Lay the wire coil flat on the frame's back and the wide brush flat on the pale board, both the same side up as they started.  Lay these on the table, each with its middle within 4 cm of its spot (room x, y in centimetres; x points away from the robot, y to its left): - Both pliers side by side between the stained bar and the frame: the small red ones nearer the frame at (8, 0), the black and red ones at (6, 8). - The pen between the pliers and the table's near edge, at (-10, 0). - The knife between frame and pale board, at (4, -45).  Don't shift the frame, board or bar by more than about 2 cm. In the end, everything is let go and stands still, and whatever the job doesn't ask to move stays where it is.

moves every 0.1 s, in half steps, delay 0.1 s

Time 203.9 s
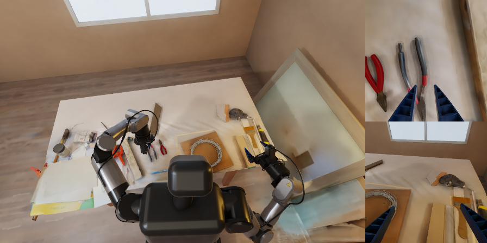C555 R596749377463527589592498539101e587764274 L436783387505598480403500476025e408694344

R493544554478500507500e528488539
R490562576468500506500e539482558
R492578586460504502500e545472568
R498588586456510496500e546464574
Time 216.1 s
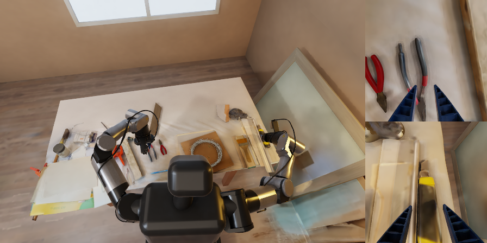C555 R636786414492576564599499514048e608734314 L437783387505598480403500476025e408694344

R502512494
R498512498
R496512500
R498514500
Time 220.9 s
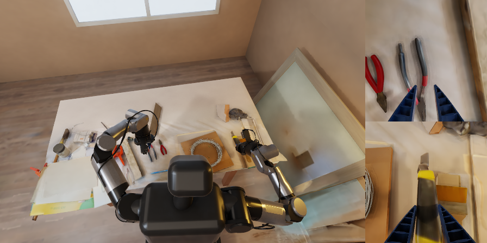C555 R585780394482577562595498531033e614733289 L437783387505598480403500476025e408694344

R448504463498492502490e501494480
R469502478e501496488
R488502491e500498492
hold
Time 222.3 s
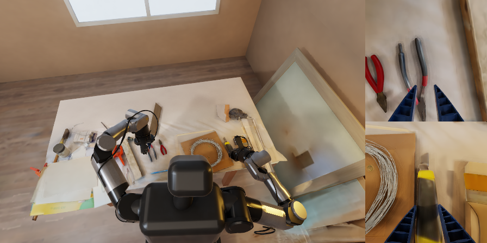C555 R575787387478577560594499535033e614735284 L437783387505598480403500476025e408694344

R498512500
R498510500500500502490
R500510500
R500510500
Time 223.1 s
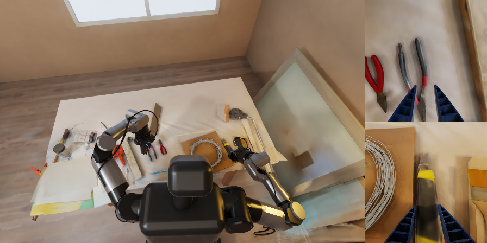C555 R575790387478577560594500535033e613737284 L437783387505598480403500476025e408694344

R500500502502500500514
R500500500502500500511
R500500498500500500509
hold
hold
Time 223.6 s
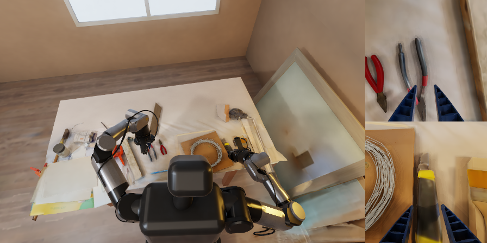C555 R575790387478576560594500535043e613736284 L437783387505598480403500476025e408694344

hold
R500452500
R500406500
R502430504
R502478504
hold
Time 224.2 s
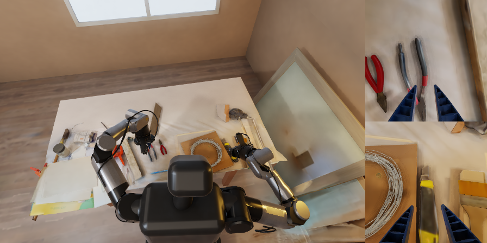C555 R575778387478576561594499535043e615731285 L437783387505598480403500476025e408694344

hold
hold
hold
hold
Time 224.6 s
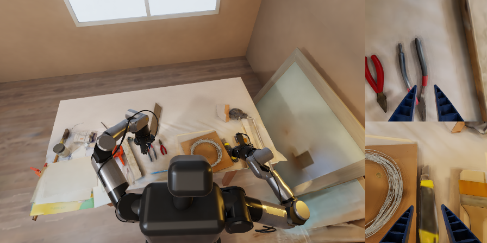C555 R575778387478576560594499535043e615731285 L437783387505598480403500476025e408694344

hold
hold
hold
hold
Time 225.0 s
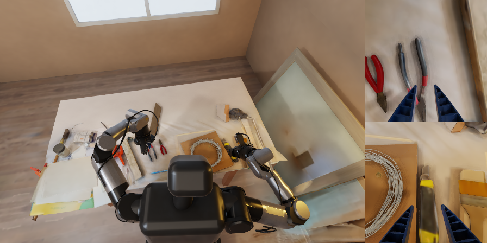C555 R575778387478576560594499535043e615731285 L437783387505598480403500476025e408694344

hold
hold
hold
hold
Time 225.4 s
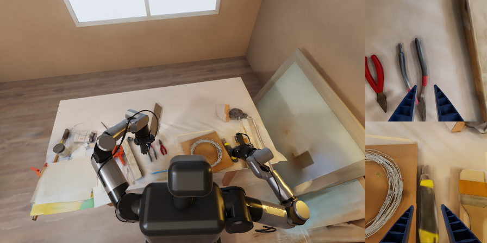C555 R575778387478576560594499535043e615731285 L437783387505598480403500476025e408694344

done
